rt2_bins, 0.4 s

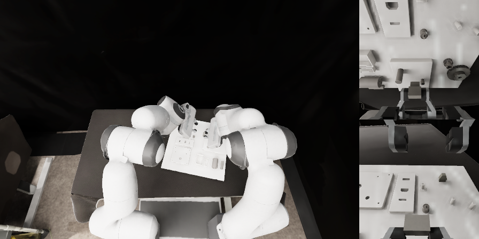R 504 -142 99, 16 70 -70, 97 -23 0, 20. L 529 -75 153, -17 -68 -71, 97 -24 0, 39. Camera -81 49 1200, 54 -2 -84, -3 -100 1

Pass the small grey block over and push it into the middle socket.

0 129 130 129 128 128 128 255 128 128 128 128 128 128 124
